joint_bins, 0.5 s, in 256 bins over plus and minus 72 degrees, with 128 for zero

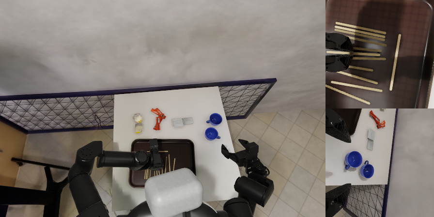R joints 18 -7 -29 -152 19 71 60, 377 -351 245, 79 19 -59, 24 -97 1, 92. L joints -73 34 -114 -110 150 -3 65, 288 64 23, -1 0 -100, 7 -100 0, 4. Camera 73 20 1316, 44 -1 -90, -4 -100 -1

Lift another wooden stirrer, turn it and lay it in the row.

128 128 128 128 128 128 128 255 131 128 130 129 125 129 128 54
